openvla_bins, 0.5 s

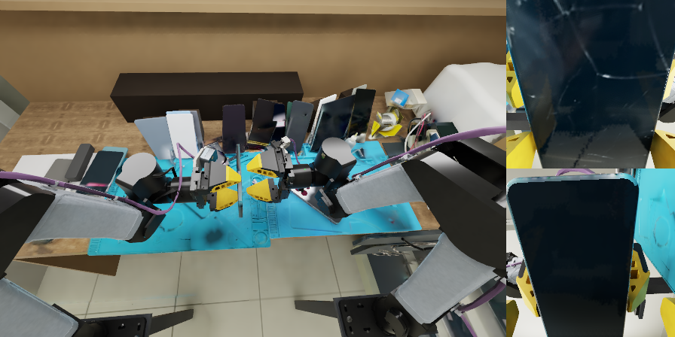R -3 25 475, -100 6 -7, -2 56 83, 93. L -38 42 456, 100 -4 7, 4 -54 -84, 72. Camera 565, 4 -53 -85

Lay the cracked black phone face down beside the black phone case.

127 129 128 127 126 127 255 128 128 129 127 128 128 181
